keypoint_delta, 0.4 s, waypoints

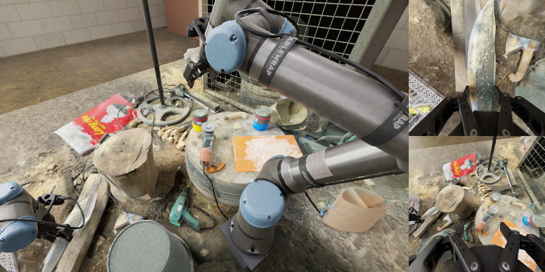R -17 294 615, -29 88 37, 80 1 59, 88. L -563 775 287, 5 100 -1, 100 -5 2, 62. Camera 919, -1 66 75, 100 1 0

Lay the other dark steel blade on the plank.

L504562463491500499511500500
